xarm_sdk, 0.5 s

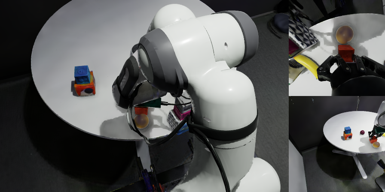R 481 15 33, 0 1 -100, 44 90 1, 45. Camera -75 213 1025, 50 -19 -84, -35 -94 0
arm.set_servo_cartesian([481.3, 15.0, 32.8, 179.5, -0.3, 153.8])
arm.set_gripper_position(434)

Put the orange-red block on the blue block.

arm.set_servo_cartesian([498.8, 33.6, 112.9, 179.7, -0.2, 154.8])
arm.set_gripper_position(46)
